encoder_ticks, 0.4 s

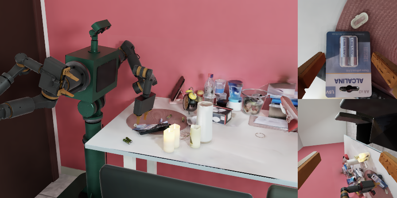R joints 158 12 110 145 108 -89 -32, 181 -499 368, 93 -2 -37, -37 0 -93, 72. L joints -144 -131 154 -63 -43 118 107, 323 -70 62, -19 5 -98, 24 97 0, 59. Camera 954 -1676 814, -32 88 -34, 94 34 0
3849,2190,3300,3700,3273,1039,1680,72,407,561,3795,1330,1555,3395,3261,59

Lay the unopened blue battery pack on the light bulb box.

3849,2190,3300,3700,3273,1039,1680,72,461,554,3780,1321,1619,3402,3287,56
